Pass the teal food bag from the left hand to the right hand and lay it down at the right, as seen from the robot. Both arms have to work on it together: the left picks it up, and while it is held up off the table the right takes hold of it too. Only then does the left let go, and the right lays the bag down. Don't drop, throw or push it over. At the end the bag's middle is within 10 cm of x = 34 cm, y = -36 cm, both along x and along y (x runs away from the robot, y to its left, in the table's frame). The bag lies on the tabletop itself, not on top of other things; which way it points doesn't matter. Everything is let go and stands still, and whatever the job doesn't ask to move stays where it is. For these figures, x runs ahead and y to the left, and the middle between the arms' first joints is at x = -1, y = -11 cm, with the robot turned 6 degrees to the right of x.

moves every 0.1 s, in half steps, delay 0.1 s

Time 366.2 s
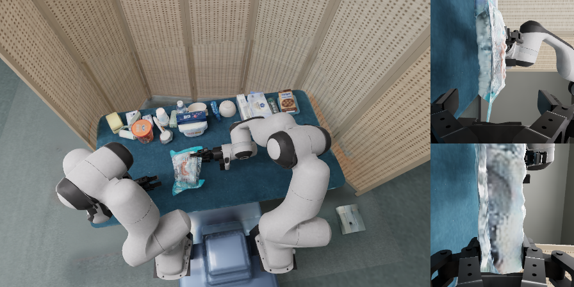C562 R473772375401507488493400502036e571664337 L432768342595504532504400500085e415656309

R684492508503494492490 L439474474
R680494508501494492490 L452478479497502494500
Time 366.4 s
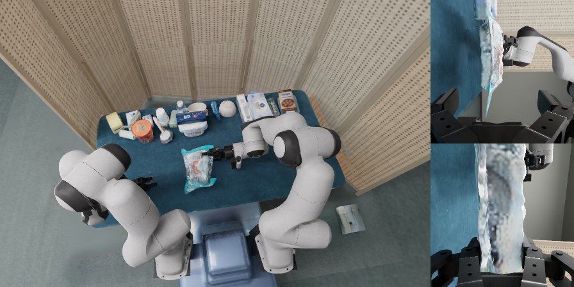C562 R487773377401508488492400500036e576662336 L428767341594505533505400499085e413656308

R678494510499494492490 L464482483497502494500
R678496510499494494490 L479488486495504492500
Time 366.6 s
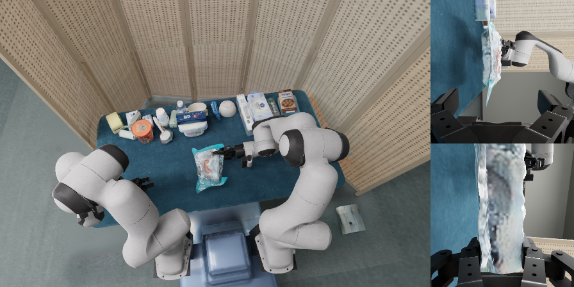C562 R501774379401510488490400499036e581661334 L424765340594505533505400498085e413656307

R678496514499494494490 L489492489495504492500
R671502519499494492490 L493494489495504492500
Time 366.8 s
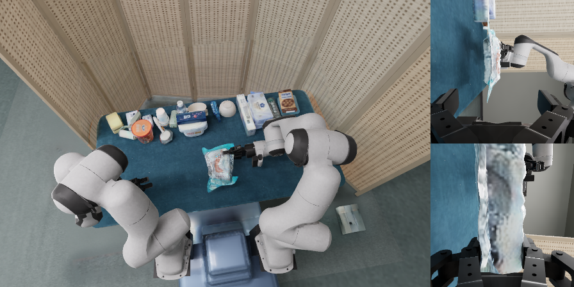C562 R515774380401511488489401499036e585661333 L423765340594504533505400498085e412656307

R665508524501494488490 L493494489495504492500
R647522523500494482490 L493496489495504492500
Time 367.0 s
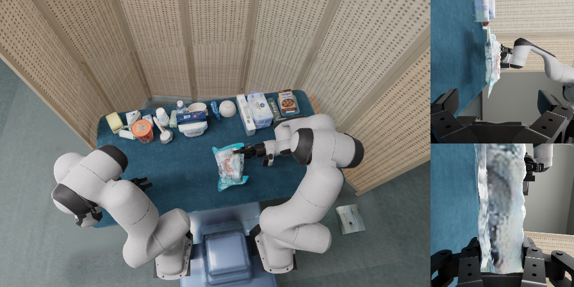C562 R529775381401513489488401498036e590661332 L423765340594504533505400498085e412656307

R631534523500492478490 L493496489495504492500
R610546519499492474490 L491498493495502494500
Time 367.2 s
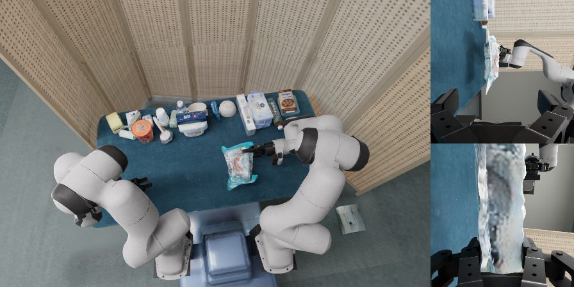C562 R543777383402519490482402497036e593661331 L423764339595503532504400499085e412656307

R596558516499492470490 L493500495
R576568515499492470490 L496502496
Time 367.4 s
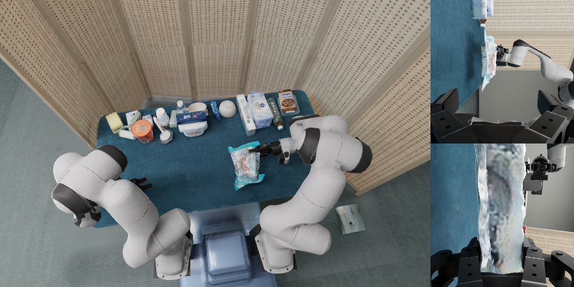C562 R549778384403523490477403496036e594661331 L423764339595503532503400500085e411656307

R561574512499492472490
R541570510498492476490
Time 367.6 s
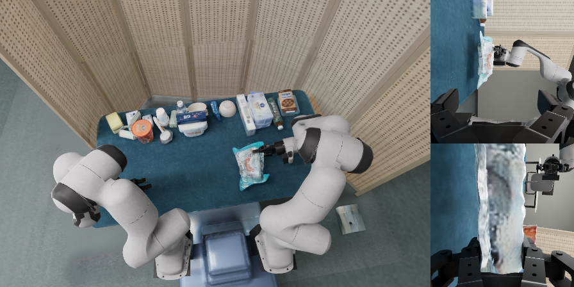C562 R554782385405530490471405495036e595662331 L422764338595502532502400501085e411657308

R527568507498492480490
R517556506496492484490
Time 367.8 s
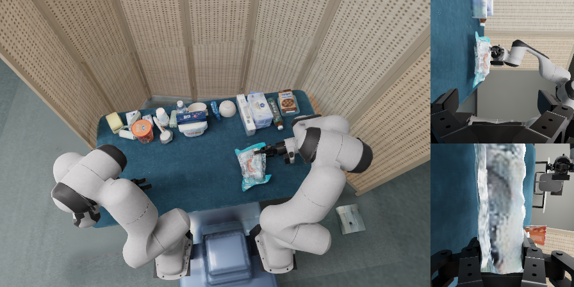C562 R557787385407535491465406495036e595663332 L422764338595502532502400501085e411657308

R511546505497492488490
R510534503499492490490
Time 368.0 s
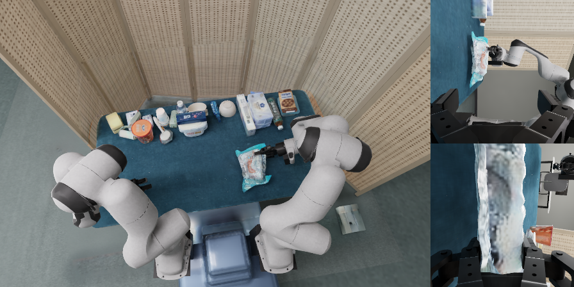C562 R557789385407536491464407496036e595664333 L422764338595502532502400501085e411657308

R511524505499492492490
R513520505499492492490
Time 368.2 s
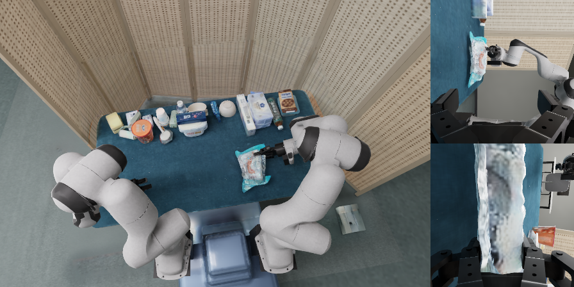C562 R557791385408537490463407496036e595664334 L422764338595502532502400501085e411657308

R513516505499492494490
R513516505499492494490
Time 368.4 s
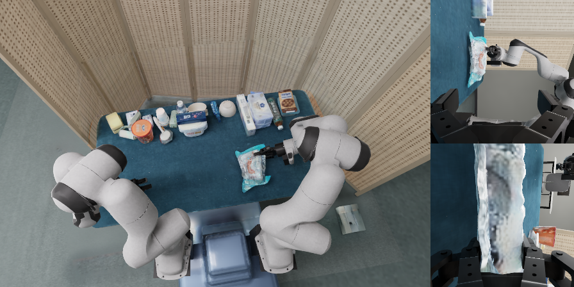C562 R557791385408537490463407496036e595664334 L422764338595502532502400501085e411657308

R513518505499492494490
R509516505499494494490
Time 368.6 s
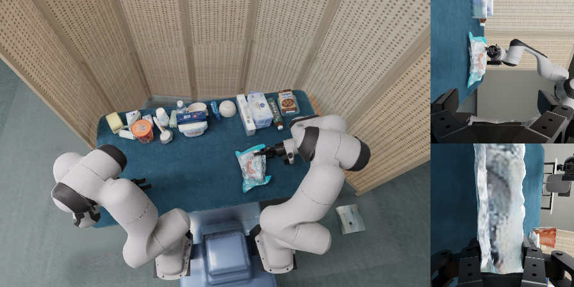C562 R558791385408538489462408495036e595665334 L422764338595502532502400501085e411657308

R504512504500496496490
R502508502
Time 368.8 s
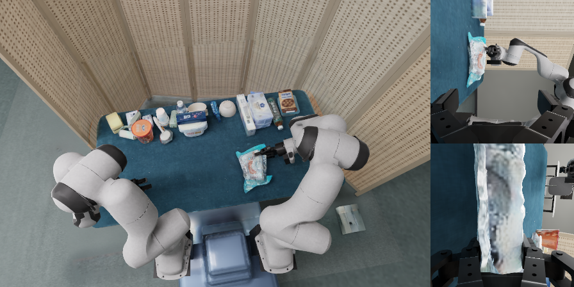C562 R558792385409539488461408494036e595665335 L422764338595502532502400501085e411657308

R502504500
R502504500
